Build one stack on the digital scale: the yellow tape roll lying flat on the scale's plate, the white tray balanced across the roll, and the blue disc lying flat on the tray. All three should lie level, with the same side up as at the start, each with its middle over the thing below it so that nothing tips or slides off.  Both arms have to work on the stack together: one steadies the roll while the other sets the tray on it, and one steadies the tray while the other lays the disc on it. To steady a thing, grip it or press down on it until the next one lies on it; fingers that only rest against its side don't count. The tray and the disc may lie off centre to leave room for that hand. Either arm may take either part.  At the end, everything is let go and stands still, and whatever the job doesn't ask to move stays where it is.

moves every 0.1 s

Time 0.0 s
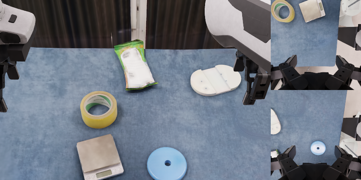C549 R559633368500600501503501400085e562551248 L436636365500600499496499400085e436550248

L502503504500499501463
L505507508500499502463
L512517518500497505464
L518527528499496507479
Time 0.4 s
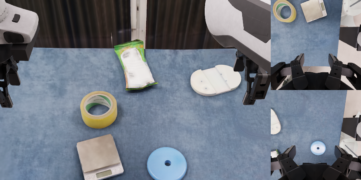C549 R559633368500600501503501400085e562551248 L437637367499600501497501400051e437549251

L525540540497494510494
L529550548496494512500
L530554555495493513500
L531555559495493513500
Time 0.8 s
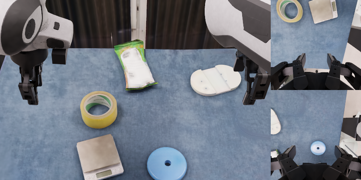C549 R559633368500600501503501400085e562551248 L446648377488599500503500400048e440545267

L531554561495493513500
L530554562496492513500
L530553562496492512500
L530553562497492512500
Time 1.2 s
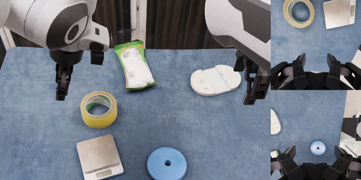C549 R559633368500600501503501400085e562551248 L456662392474597497510499401048e442544295

L531554562497492512500
L531554560497492512500
L531554555496492513500
L530553552496492514500
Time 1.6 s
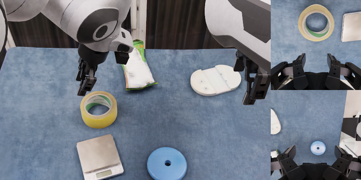C549 R559633368500600501503501400085e562551248 L465676407465593493517499402048e445553321

L525547544497492513500
L519541538498493513500
L510530528498494511500
L504520520499496509500
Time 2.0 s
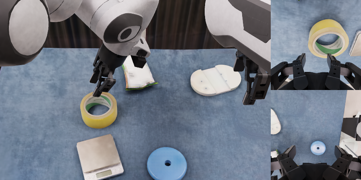C549 R559633368500600501503501400085e562551248 L472687416457590489523499403048e450564337

L500510514500497506500
L497504509500498505500
L496501506501499504500
L496500504501499504500
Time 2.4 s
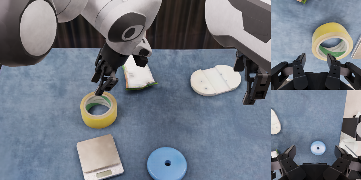C549 R559633368500600501503501400085e562551248 L473689418456589487525499403048e451568340

L497502503500500504500
L497502502500500504500
L498503502500500503500
L500503502
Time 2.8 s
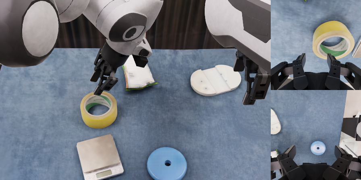C549 R559633368500600501503501400085e562551248 L472688419453588488525500403048e452568340

L500503502
L500502501
hold
hold
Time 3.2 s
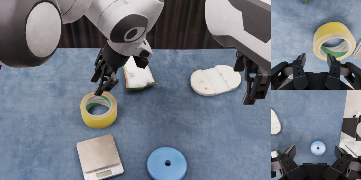C549 R559633368500600501503501400085e562551248 L472689419453587487525500403048e452569341

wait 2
L499502499
L499505499
L499510500
L498515500
L499514500
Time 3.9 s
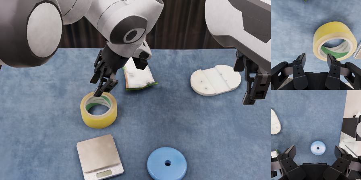C549 R559633368500600501503501400085e562551248 L471691419452587487525499403048e452570342

L500515501
L501514503
L502513504
L503511505
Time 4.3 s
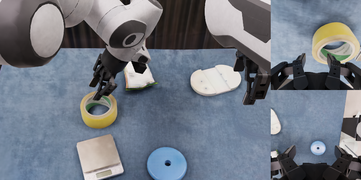C549 R559633368500600501503501400085e562551248 L471694418451586486526499403048e453571343

L503511504
L503512503
L503510503
L502509503
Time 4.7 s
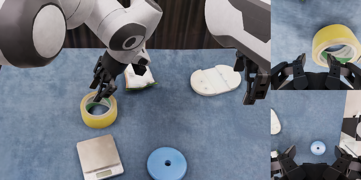C549 R559633368500600501503501400085e562551248 L471696418451586486526499403048e453572344

L502508502
L502506503
L503505503
L503504503
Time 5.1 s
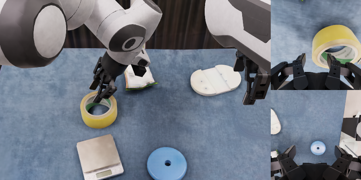C549 R559633368500600501503501400085e562551248 L471697418451586486526499403048e453573344

L503504503
L503504503
L502503502
L501502500501500500460
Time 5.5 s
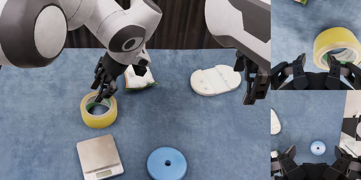C549 R559633368500600501503501400085e562551248 L471698419453587487525500403048e453573344

L500501499501500500460
L500500498500500500460
L500500498500500500467
L499500498500500500482
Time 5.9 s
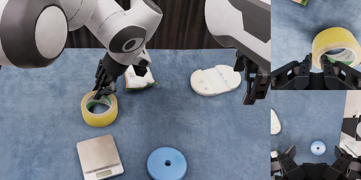C549 R559633368500600501503501400085e562551248 L472698419452587488525500403018e453573344

L499500498500500500482
L499500498500500500482
L499500498
L499500498
L499500498
L499500498
L499500498
L499500498
L499500498
L499500498
L499500498
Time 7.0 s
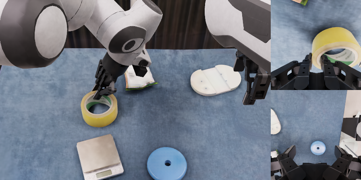C549 R559633368500600501503501400085e562551248 L472698419452587488525501403018e453573344

hold
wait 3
R500503503500498500486
R500506506500496500486
R499514515500489500486
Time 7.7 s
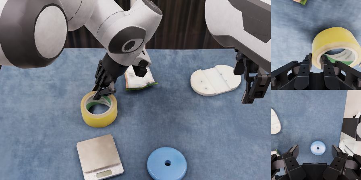C549 R559633369500600501504501400071e562551249 L471698419452587488525501403018e453573344

R499522524500484500500
R498532533499478500500
R499540538498475500500
R500544542497473499500
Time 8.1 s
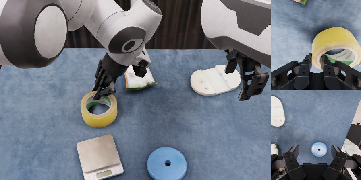C549 R558639376498600503525503403071e563547257 L471698419452587488525501403018e453573344

R501544544497472498500
R501542546498471498500 L500499500
R500540547498471498500
R501539547498471498500 L500493500
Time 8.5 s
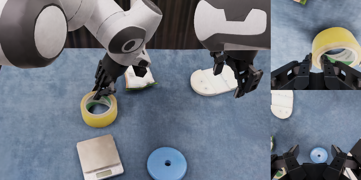C549 R558651387498600502551503414071e564543275 L471698419452587488525501403018e453573344

R501539547498471498500 L500488500
R501540547499471498500 L500480500
R501541547499471498500 L501472500
R500541546499472498500 L502467500
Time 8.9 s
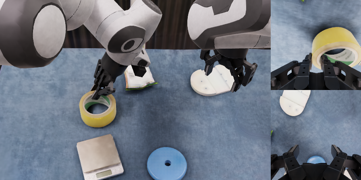C549 R558660397499600501572502430071e563543291 L471697418452587488525501403018e453572343

R499541546499472498500 L503464499
R498541547499472499500 L505464488
R498541547499472500500 L507466477
R497542547499473501500 L510471457498501498490
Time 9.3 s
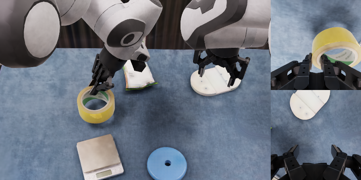C549 R558672410501600501590500457071e560547309 L470689416451587489526502403018e452567338

R497542547499473501500 L511475441498501498490
R497542547499473500500 L512482428
R497542547499473500500 L512488423
R497543547499473501500 L512495428
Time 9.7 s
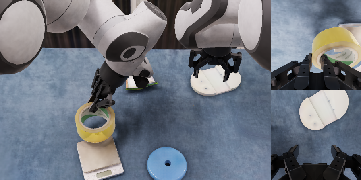C549 R558682421502600500599498485071e558553324 L472687396451586487525499403018e451558328

R497543546500473502500 L511498436
R498542543500473502500 L510500454
R498540540500473502500 L509500469502499497490
R498535534500475502500 L510497485501499497490
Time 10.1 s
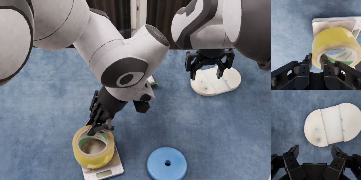C549 R557692431502600499600498510071e558561335 L471690381450586487525500403018e451553320

R498529529500476501500 L510495495501499497490
R499521522500482501500 L511493501501499497490
R500515517500486501500 L512492504502500497490
R501509511500491500500 L512492504502500497490
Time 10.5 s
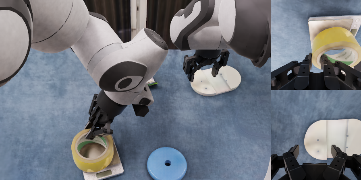C549 R557698437500600499596500529071e559567342 L471690378450586487525500403018e451553320

R502506508500495500500 L512492504501500497490
R502505505500497500500 L512491504
R502504504 L510492504
R502505503 L508494504
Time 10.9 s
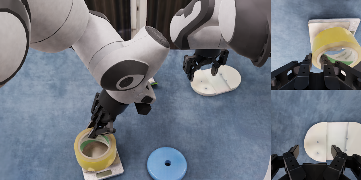C549 R556698438500600499595500532071e559567343 L473689378452587488525500403018e451552318

R502505503 L505496504
R502505503 L502499503
R502504502 L500501502
R501503502 L499502501
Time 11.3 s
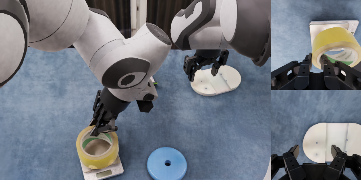C549 R557699438500600499594500533071e560568344 L474688379453587488526501403018e451552318

L499502501
L499502501
L499502501
R500498499 L499502501
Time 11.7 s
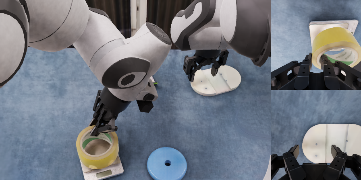C549 R557700439500600499594500533071e560569344 L474688379453588488525500403018e451552318

R500498499 L499502501
R500499498 L498502500
R500499498 L499502500
R500499498
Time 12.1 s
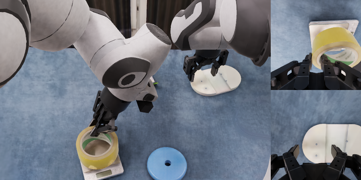C549 R557700439500600499594500533071e560569344 L474688379453587488525500403018e451552318

R500499498
R500499498
R500499498
R500499498
R500499498
R500499498
R500499498
R500499498
R500500498 L499501500
R500502498 L499502501
R499505499500499499500 L499505501
R498507499 L500507502501499500490
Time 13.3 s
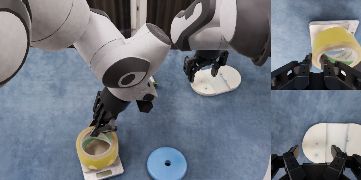C549 R557700438500600499594500534071e560569344 L474689379453587487525499403018e451552319

R498509500 L500510502
R497511502 L500511502
R497512503 L501512503
R497513504 L501511503
